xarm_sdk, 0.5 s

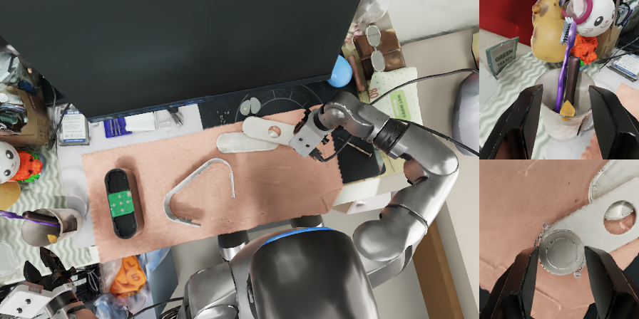R 237 -130 50, -16 28 -95, 82 58 4, 36. L 102 491 174, 80 52 -30, 55 -83 2, 36. Camera 165 55 750, 8 -2 -100, -22 -98 0
right.set_servo_cartesian([237.2, -129.6, 50.1, 177.8, -18.8, 125.9])
right.set_gripper_position(378)
left.set_servo_cartesian([102.0, 491.0, 173.7, 176.4, -72.3, 36.9])
left.set_gripper_position(372)

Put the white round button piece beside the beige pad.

right.set_servo_cartesian([279.5, -257.4, 43.1, 177.8, -12.8, 88.2])
right.set_gripper_position(0)
left.set_servo_cartesian([102.2, 490.9, 173.9, 176.3, -72.3, 36.9])
left.set_gripper_position(381)
